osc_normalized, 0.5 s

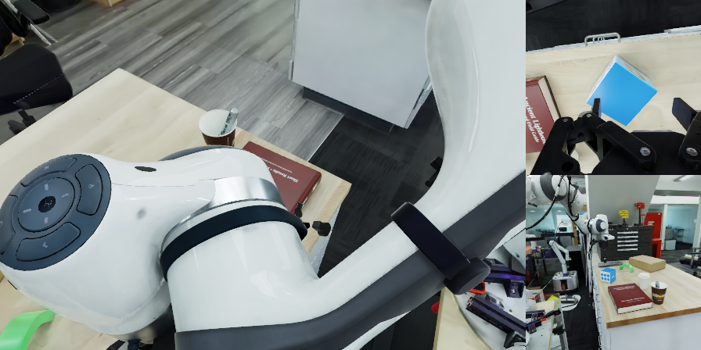R 524 450 160, 0 -5 -100, 29 96 -5, 88. Camera 375 510 659, 24 -55 -80, -91 -40 0

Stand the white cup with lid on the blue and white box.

[0.098, -0.213, 0.023, 0.215, -0.045, -0.998, -1.00]
